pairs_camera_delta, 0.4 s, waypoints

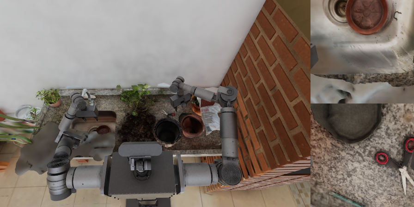R 202 33 1315, 14 61 78, -88 43 -18, 80. L -483 121 1258, 1 57 82, 100 -2 1, 80. Camera 1433, 2 -54 -84

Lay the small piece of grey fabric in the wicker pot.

R: position x=+0 y=+43 z=+43 rotation rx=-2.1 ry=+14.8 rz=+23.8 | L: rotation rx=-0.1 ry=+0.0 rz=+0.0
